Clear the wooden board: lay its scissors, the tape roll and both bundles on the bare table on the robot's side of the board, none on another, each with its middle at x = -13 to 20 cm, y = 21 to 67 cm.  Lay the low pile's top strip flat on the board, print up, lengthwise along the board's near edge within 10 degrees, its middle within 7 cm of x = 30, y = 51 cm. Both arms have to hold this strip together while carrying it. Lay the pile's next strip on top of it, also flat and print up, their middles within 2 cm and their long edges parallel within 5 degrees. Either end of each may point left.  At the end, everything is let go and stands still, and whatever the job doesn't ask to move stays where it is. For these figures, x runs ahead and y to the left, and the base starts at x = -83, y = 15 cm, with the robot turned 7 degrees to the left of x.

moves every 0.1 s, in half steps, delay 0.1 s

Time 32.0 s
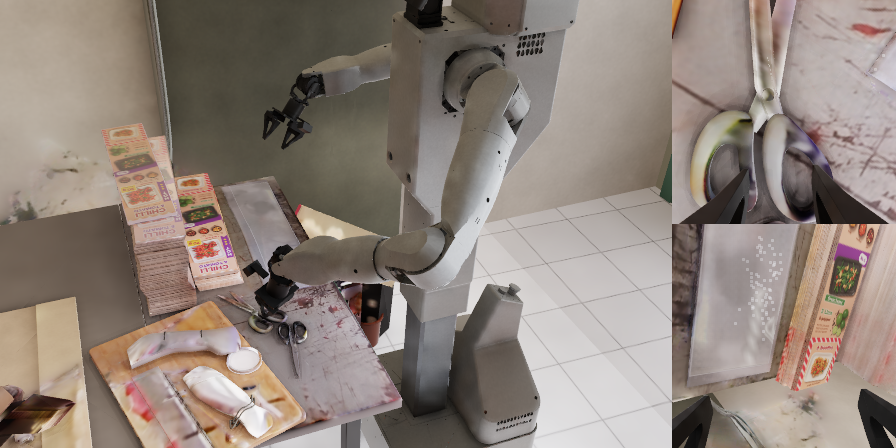C534 R449782775449577462438436454089e581726826 L455820620473594522560498580039e550729549 E503557

L446428442497468501509
L415458438496456499519
L400480443498448495514
L393494449500446494521e436516546
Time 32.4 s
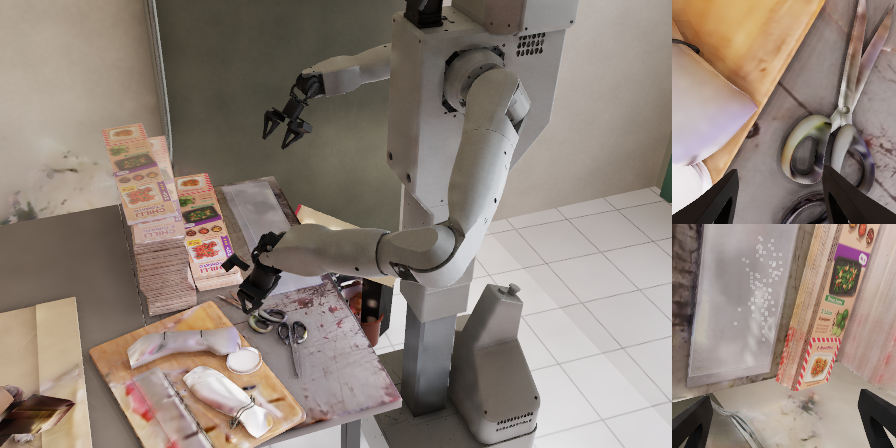C534 R449782775449577462438436454089e581726826 L438807604466594510532501595059e548728549 E503557

L393494455502446494515e426506550
L386482450499448497520
L375468446498448499513
L406472465500462500512
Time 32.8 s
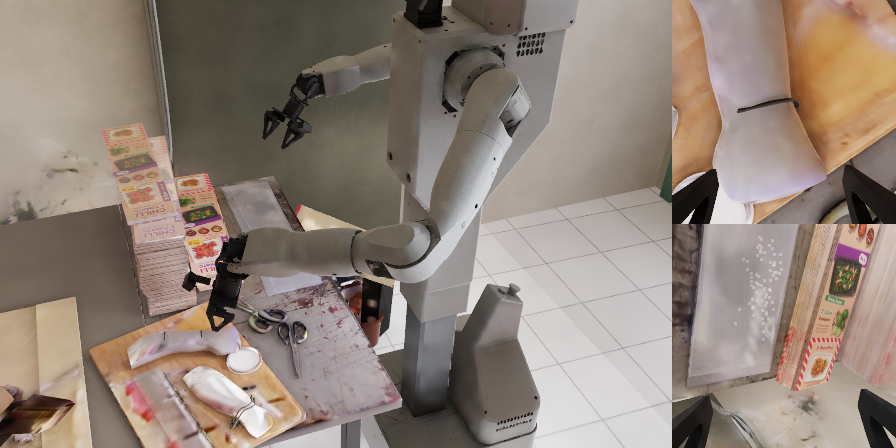C534 R449782775449577462438436454089e581726826 L418807593469595498495500600083e536730558 E503557

L441484485500476500506e446472528
L476494501500490500500e469470507
L487488490
L486480486
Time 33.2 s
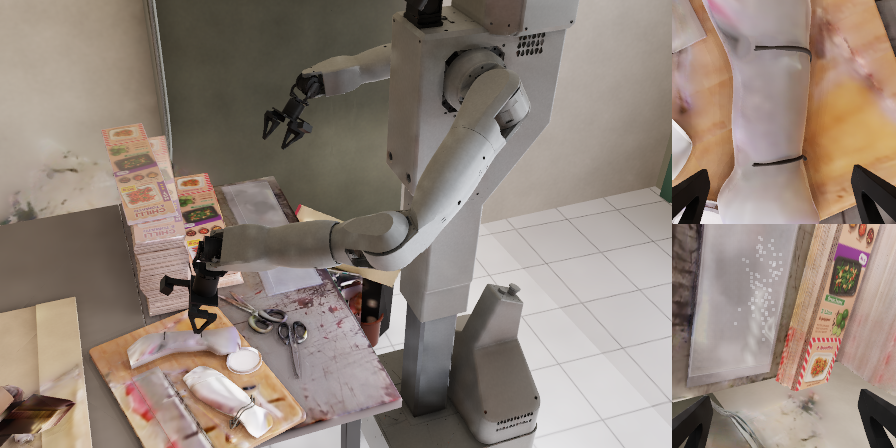C534 R449782775449577462438436454089e581726826 L411807594470595497485499599088e528729564 E503557

L494488489
L497492492
L498492495
L498492495
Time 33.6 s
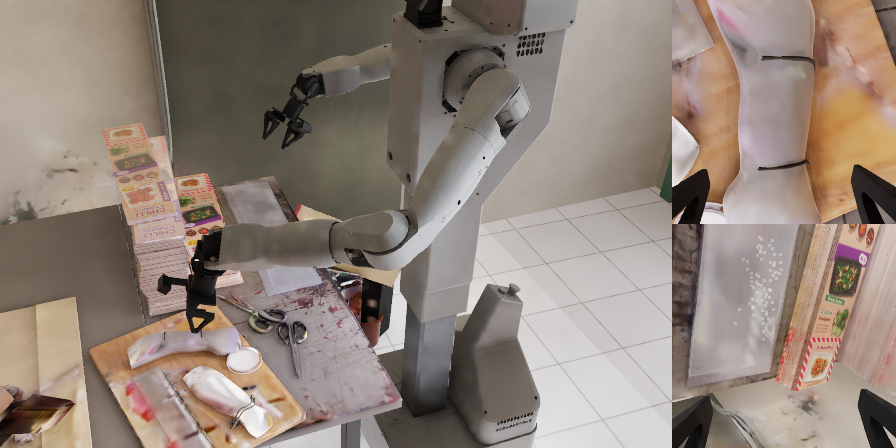C534 R449782775449577462438436454089e581726826 L411806593470595496484499599088e528728564 E503557

L499494497
L501496498
hold
hold
hold
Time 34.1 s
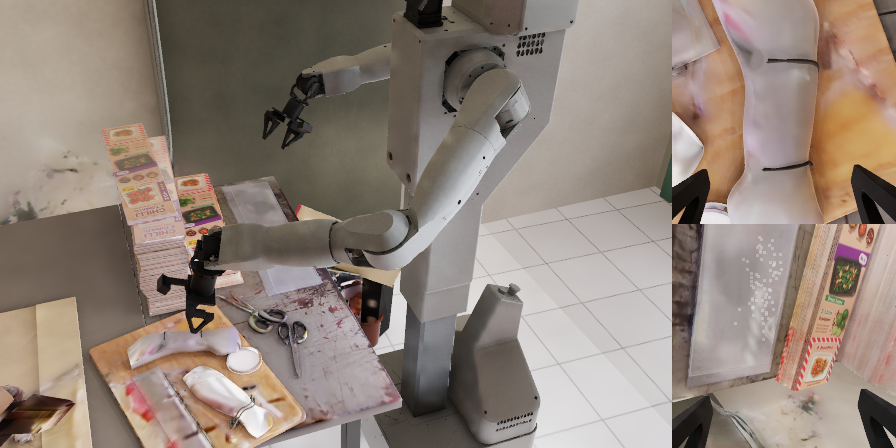C534 R449782775449577462438436454089e581726826 L410806592470595496484499599088e528728564 E503557

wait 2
L494508500
L490518498
L478542496499500502500
L473558504e466496532
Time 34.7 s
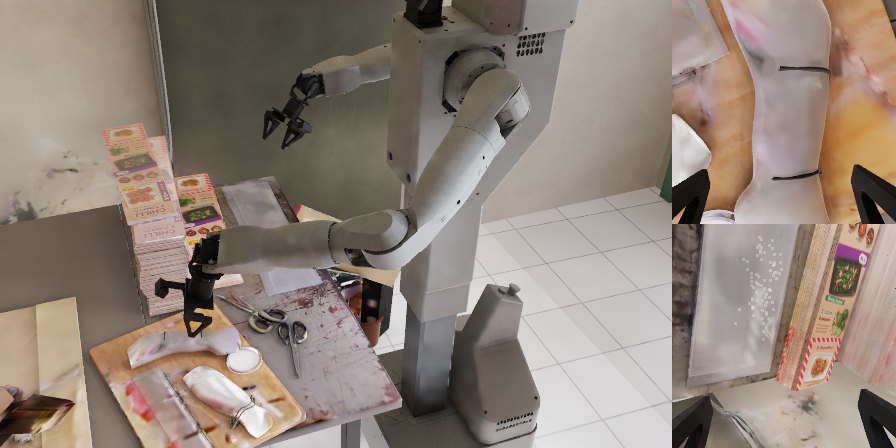C534 R449782775449577462438436454089e581726826 L408809589468595495483499599088e526729566 E503557

L474564507500502500500e463496539
L473552509
L473528504
L485522505
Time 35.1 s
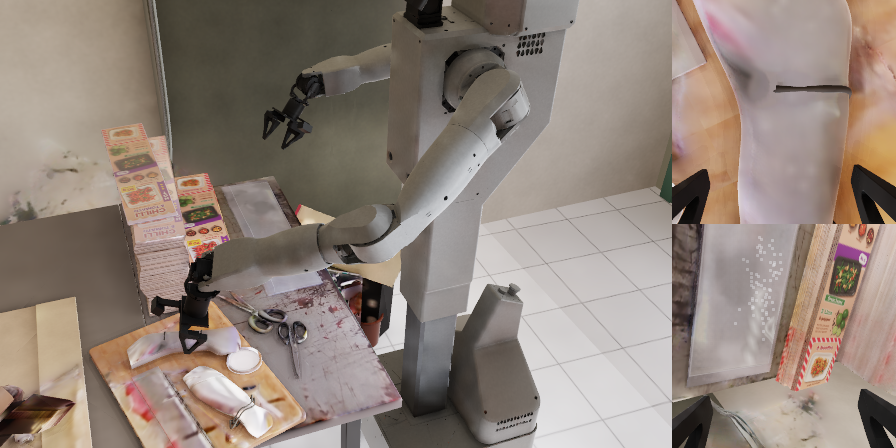C534 R449782775449577462438436454089e581726826 L403821589468595495483500599088e521730571 E503557

L494512509
L498506506
L500502506502502501460
L500502506502502501460
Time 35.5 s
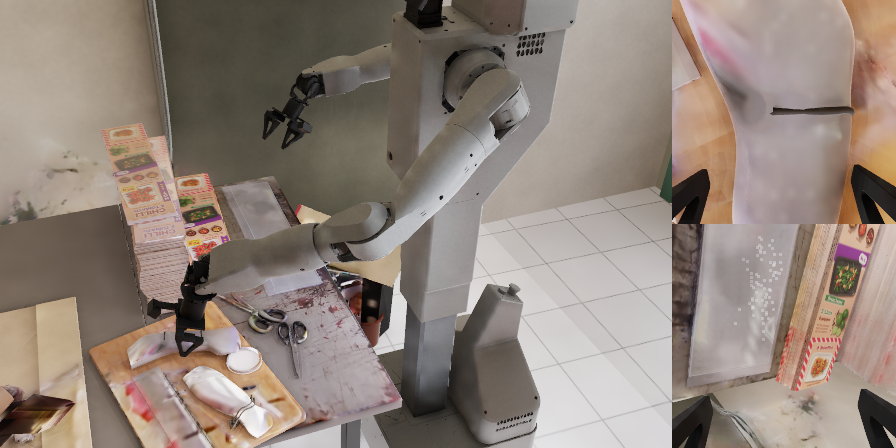C534 R449782775449577462438436454089e581726826 L402822589468595496484499599075e519730574 E503557

L503502503500500500460
L504500501498500499460
L502498501500500500460
L501500503500500500460
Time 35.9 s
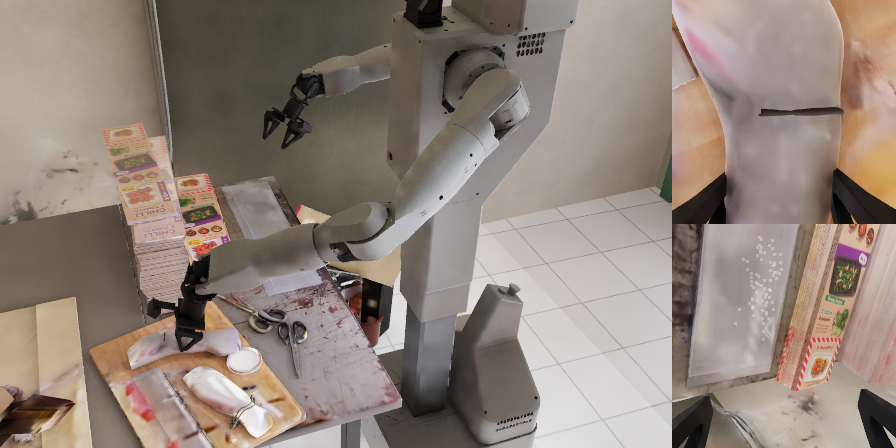C534 R449782775449577462438436454089e581726826 L402822589468595496484499599057e519730574 E503557

L499482502
L501466503
L501438503
L496412499e506454459
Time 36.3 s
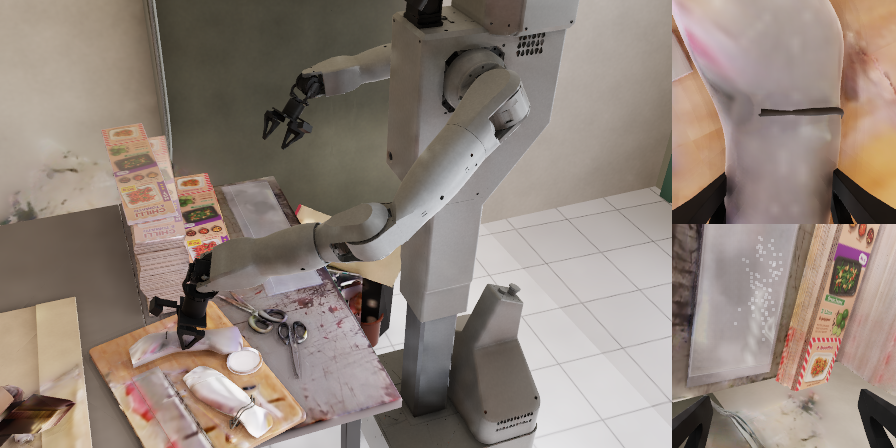C534 R449782775449577462438436454089e581726826 L405820591469595495485501599057e520729572 E503557

L487410490e500448461
L479416487
L485446490
L496476500
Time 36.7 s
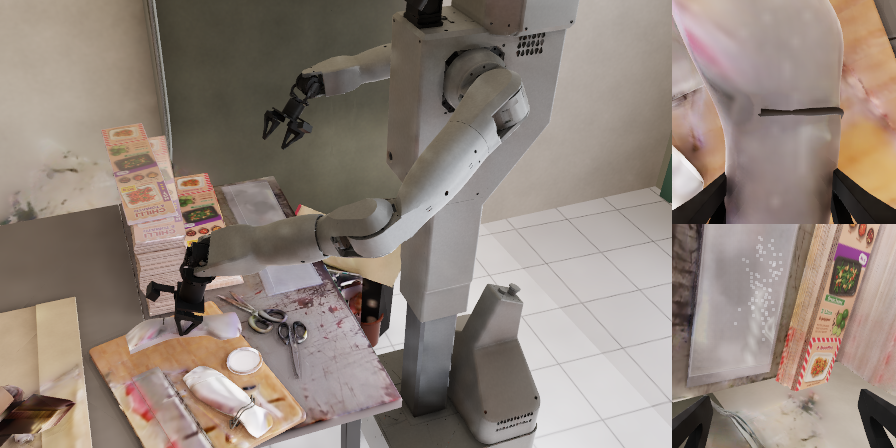C534 R449782775449577462438436454089e581726826 L403807590467594494484501599057e521724567 E503557

L499492502
L499494502
L497490501
L497490501
